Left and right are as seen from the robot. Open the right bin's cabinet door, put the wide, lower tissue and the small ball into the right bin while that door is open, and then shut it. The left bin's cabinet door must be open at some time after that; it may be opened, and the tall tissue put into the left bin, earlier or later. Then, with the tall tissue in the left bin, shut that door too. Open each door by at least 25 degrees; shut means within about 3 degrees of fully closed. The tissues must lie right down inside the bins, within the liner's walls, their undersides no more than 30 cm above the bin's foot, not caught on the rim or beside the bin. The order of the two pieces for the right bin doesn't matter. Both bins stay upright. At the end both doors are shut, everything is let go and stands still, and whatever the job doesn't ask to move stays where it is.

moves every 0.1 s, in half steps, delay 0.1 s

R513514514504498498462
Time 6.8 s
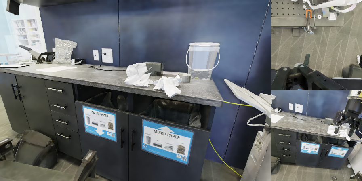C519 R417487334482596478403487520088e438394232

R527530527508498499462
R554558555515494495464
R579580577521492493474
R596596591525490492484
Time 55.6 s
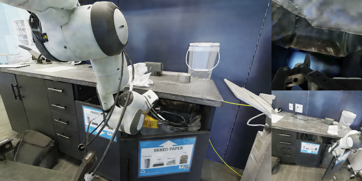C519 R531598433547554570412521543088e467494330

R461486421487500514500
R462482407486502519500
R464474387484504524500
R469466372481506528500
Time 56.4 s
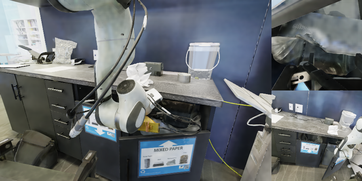C519 R528596396540578548412518544061e473461329

R488468322444510522460
R489474333450508520460
R480506369468498522460
R473538403484492524463
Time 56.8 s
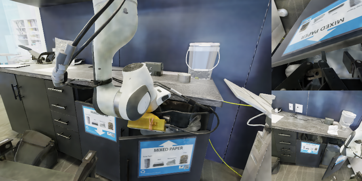C519 R528594374534590527412520543028e476448325

R470574445506482528472
R474598474520478531482
R487588510526482524492
R496576537527486517500
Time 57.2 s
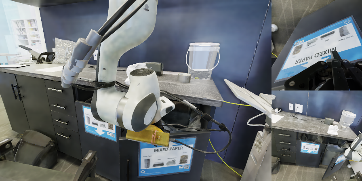C519 R522606363516594530406505534000e490450317

R501550567523492508500
R497530589518496501500
R497514595514498498500
R498508592512498497500
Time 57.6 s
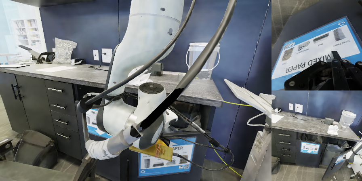C519 R521611369512593536405500532000e497456314

R502506591512504497500
R506508589512508497500
R506510604514514496500
R507512621517520495500
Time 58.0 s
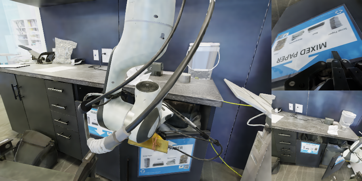C519 R520610380515591539406501534000e493460318

R512510643521524493500
R517510656525528492500
R525510655526528491500
R532510650526528489500
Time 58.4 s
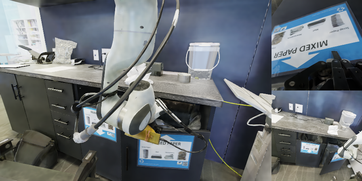C519 R520610397523587544411501545000e485465324

R534510625522522490500
R533512601518516492500
R530514581515510494500
R531514567511508495500
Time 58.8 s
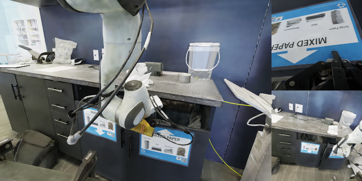C519 R523610410529583548414501550000e478472329

R528514549508506499500
R520512537506506499500
R514512527506504499500
R509510520504504500500
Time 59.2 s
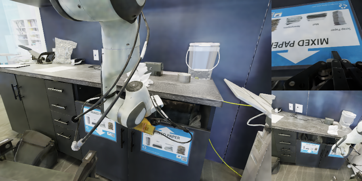C519 R525610413530582549414501551000e477475329

R508510518
R507510517
R506508515
R505506511
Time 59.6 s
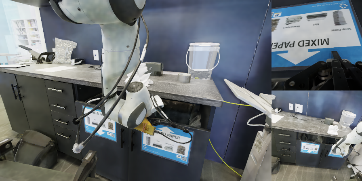C519 R526611415531581549415500552000e477477329

R501504506
R502500504
hold
hold
